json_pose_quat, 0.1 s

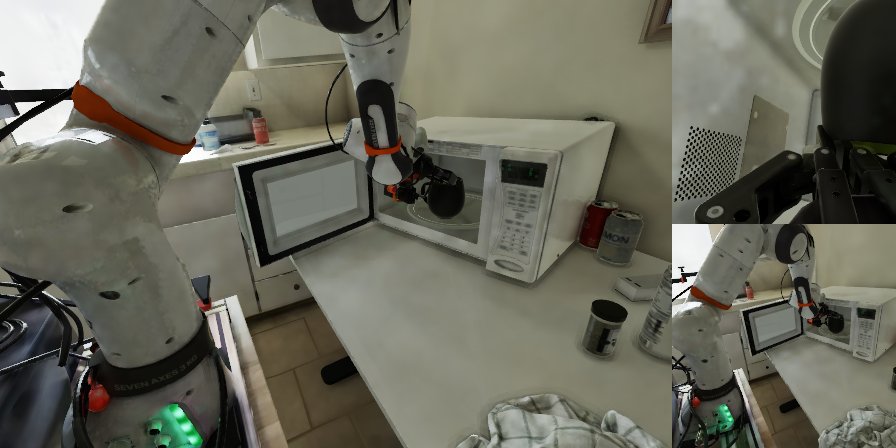R 731 240 179, 85 -19 -50, 14 98 -13, 7. Camera 92 -384 468, 36 84 -42, 90 -43 -9
{"arm": {"position": [0.731, 0.240, 0.179], "rotation": [0.492, 0.032, 0.865, -0.091], "gripper": 0.007}}

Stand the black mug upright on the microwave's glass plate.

{"arm": {"position": [0.740, 0.248, 0.161], "rotation": [0.486, 0.020, 0.869, -0.091], "gripper": 0.000}}
